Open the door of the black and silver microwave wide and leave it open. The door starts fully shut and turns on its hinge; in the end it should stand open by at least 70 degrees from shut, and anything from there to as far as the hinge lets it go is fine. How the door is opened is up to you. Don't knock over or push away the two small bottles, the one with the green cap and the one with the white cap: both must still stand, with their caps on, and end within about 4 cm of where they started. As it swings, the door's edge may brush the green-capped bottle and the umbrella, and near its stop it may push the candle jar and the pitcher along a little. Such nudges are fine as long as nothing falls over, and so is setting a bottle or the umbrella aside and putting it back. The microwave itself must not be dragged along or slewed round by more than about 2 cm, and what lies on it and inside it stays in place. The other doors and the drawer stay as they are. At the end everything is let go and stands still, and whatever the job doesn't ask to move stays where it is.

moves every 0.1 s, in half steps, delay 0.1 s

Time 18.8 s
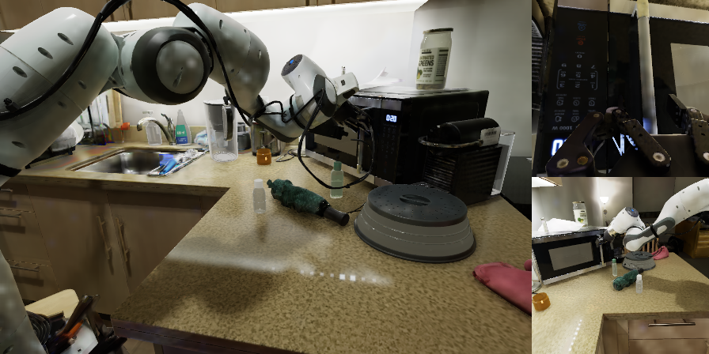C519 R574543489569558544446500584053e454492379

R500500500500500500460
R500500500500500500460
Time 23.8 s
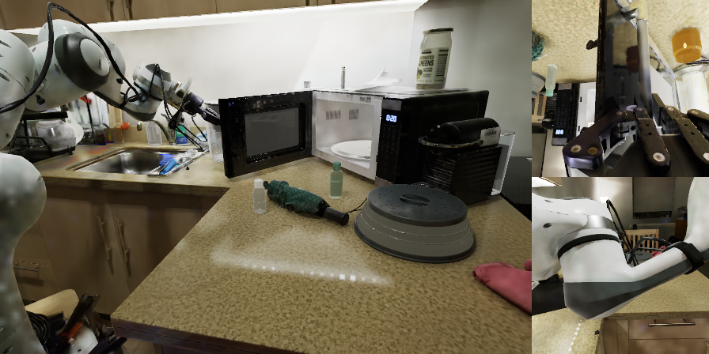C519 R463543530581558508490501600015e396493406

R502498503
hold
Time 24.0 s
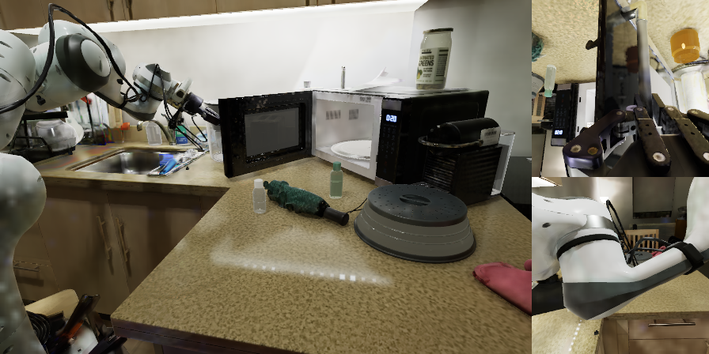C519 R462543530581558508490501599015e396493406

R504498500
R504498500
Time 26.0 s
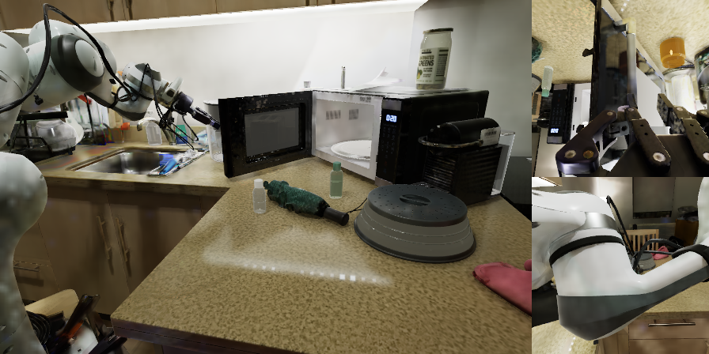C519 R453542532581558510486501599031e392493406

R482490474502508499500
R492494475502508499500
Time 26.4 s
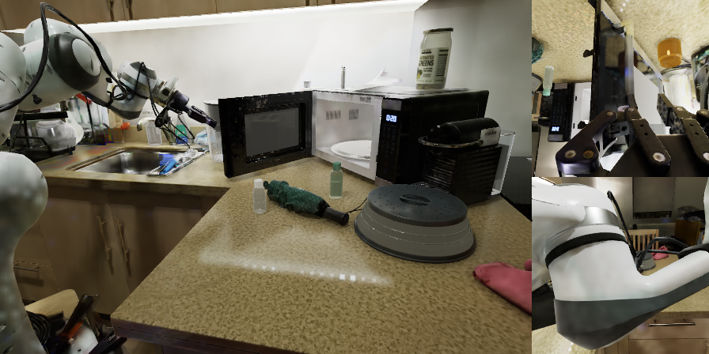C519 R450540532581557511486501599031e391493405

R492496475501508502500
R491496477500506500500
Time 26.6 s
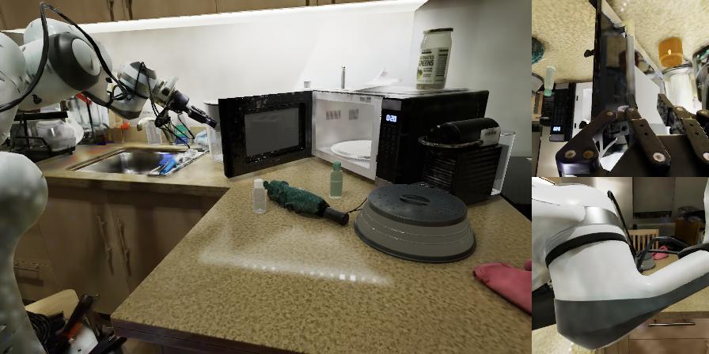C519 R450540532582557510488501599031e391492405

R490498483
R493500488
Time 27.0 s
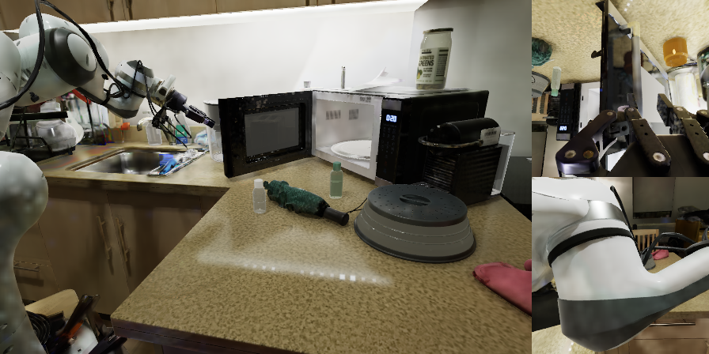C519 R449540529582557508490501599031e390490404

hold
R502500503
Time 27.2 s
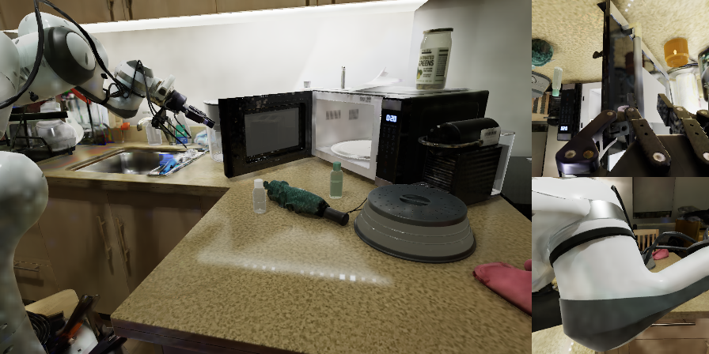C519 R449540529582557508490501600031e390490404

R502500503
R502500503
R502500503
R502500503
R502500503
R502500503
R502500503
R500500504
R500500504
R500500504
R500500504
R500500504
R499500505
R499500505
R499502505
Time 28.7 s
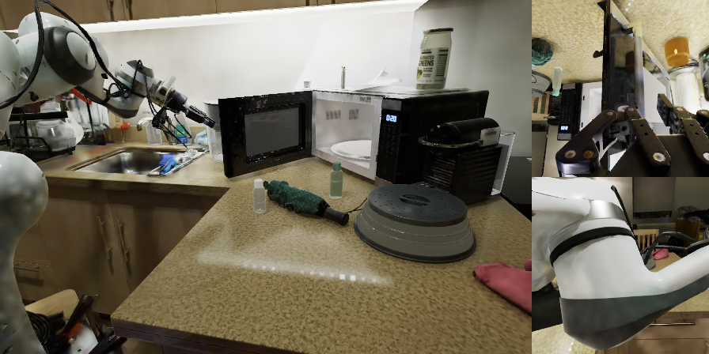C519 R449540529582557508490501600031e390490404

R499502503
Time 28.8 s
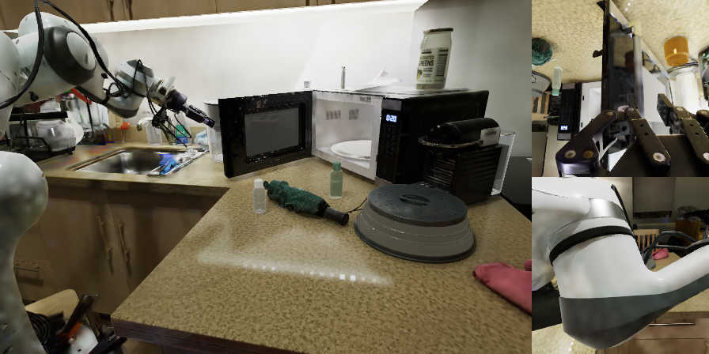C519 R449540529582557508490501600031e390490404

done
